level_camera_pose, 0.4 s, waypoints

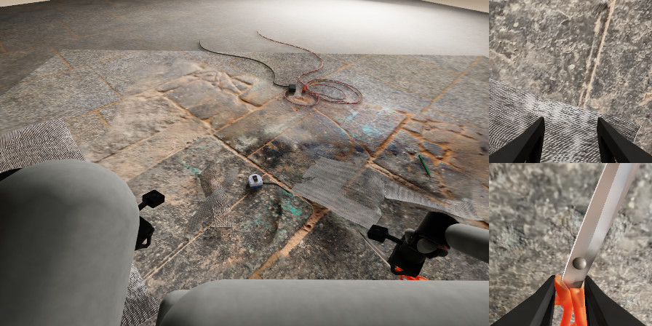R 455 708 270, 4 100 -5, 69 1 72, 24. L -273 623 309, 5 100 7, 84 0 -54, 45. Base. Camera 755, 1 72 70, 100 -2 0
R614677317504600495569501572024 L432656327505600507584500446045 B500500500

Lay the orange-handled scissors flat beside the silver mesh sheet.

R612677328505600496558500582018 L432656327505600507584500446046
